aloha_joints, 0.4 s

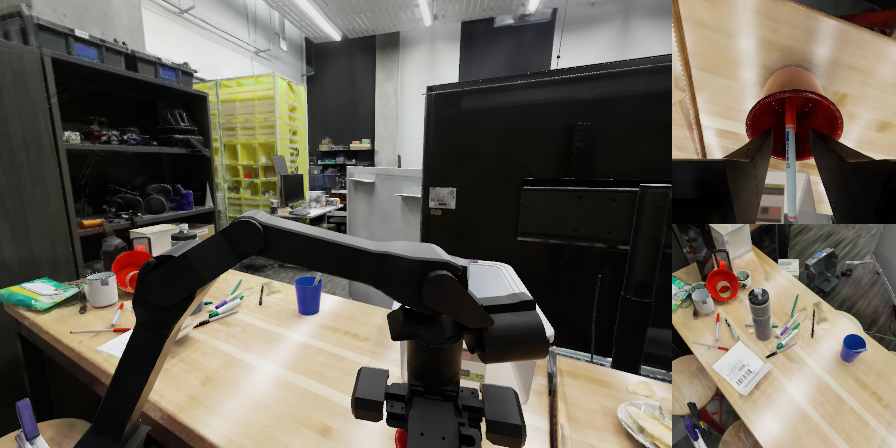R joints -59 118 104 -69 -15 105, 254 -339 93, 27 4 -96, -28 96 -4, 33. Camera -113 -427 442, 83 52 -19, 53 -85 0
[-1.033, 2.055, 1.808, -1.213, -0.256, 1.837, 0.38]

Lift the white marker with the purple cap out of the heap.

[-1.036, 2.051, 1.863, -1.272, -0.256, 1.834, 0.47]
